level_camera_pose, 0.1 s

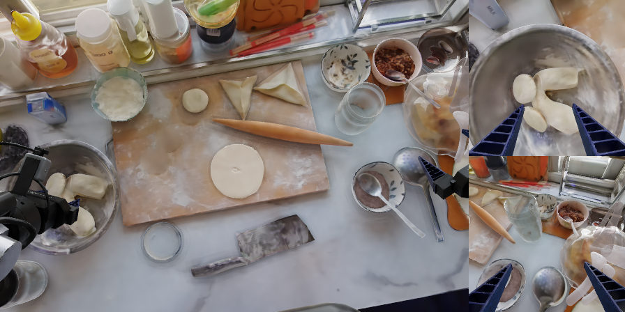R 407 836 212, -41 59 70, 86 -1 52, 103. L -359 917 124, 11 90 42, 97 0 -25, 69. Camera 1013, 0 97 22, 100 0 0
R602709303459559570586499552103 L410729281511590542597500475069

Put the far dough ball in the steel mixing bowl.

L416727286511590542597500475070
